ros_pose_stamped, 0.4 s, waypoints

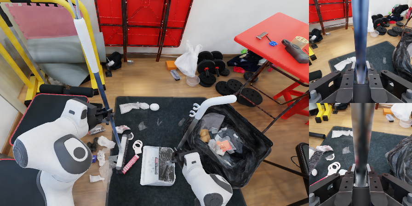R 387 -53 399, 78 3 -63, 8 -100 5, 18. L 528 300 640, 67 -51 -53, -56 -82 9, 17. Camera 153 220 1197, 57 -20 -80, -17 -98 12
right_pose: {position: {x: 0.3871, y: -0.0529, z: 0.3992}, orientation: {x: 0.902, y: 0.045, z: 0.430, w: 0.005}}
right_gripper: {position: 0.0175}
left_pose: {position: {x: 0.5275, y: 0.2998, z: 0.6401}, orientation: {x: 0.842, y: -0.237, z: 0.450, w: 0.179}}
left_gripper: {position: 0.0166}

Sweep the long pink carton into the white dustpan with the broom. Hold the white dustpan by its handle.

right_pose: {position: {x: 0.3811, y: -0.0550, z: 0.3952}, orientation: {x: 0.902, y: 0.049, z: 0.429, w: 0.003}}
right_gripper: {position: 0.0004}
left_pose: {position: {x: 0.5512, y: 0.2726, z: 0.6431}, orientation: {x: 0.809, y: -0.305, z: 0.452, w: 0.220}}
left_gripper: {position: 0.0000}
